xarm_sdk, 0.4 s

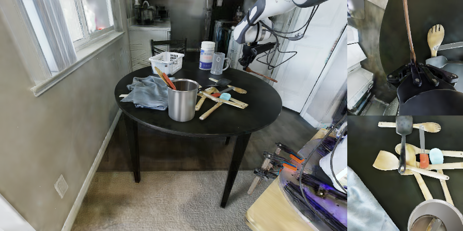R 638 -380 119, 10 -26 -96, 19 95 -23, 6. Camera 68 655 456, 65 -52 -55, -61 -79 2
arm.set_servo_cartesian([638.1, -379.8, 118.7, -166.3, 8.1, 170.6])
arm.set_gripper_position(62)

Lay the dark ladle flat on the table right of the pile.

arm.set_servo_cartesian([661.8, -439.2, 92.8, -154.7, 8.6, 167.1])
arm.set_gripper_position(0)
